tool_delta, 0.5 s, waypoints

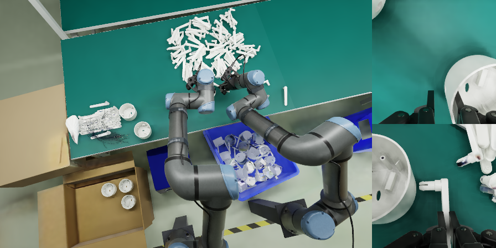R 209 1196 564, -43 87 26, 51 -1 86, 7. L 102 1178 476, 4 100 6, 54 -7 84, 21. Camera 1231, 0 96 27, 100 0 0

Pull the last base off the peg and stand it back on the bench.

R497504504500500500493 L501504500500500500479
